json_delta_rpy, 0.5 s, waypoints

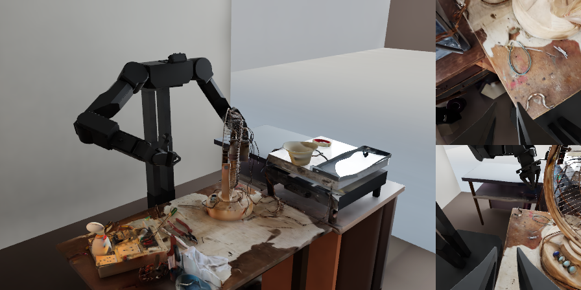R 327 -187 222, -18 92 -34, 98 19 0, 24. L 377 181 136, 42 -25 -87, -51 -86 1, 23. Camera 1717 -1164 904, -70 62 -34, 66 75 0

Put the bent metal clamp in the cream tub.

{"right": {"position": {"x": -0.1, "y": 0.3, "z": 0.1}}, "left": {"position": {"x": -48.4, "y": -30.8, "z": -82.6}, "rotation": {"roll": 6.2, "pitch": 9.3, "yaw": -7.8}, "grip": 0.24}}
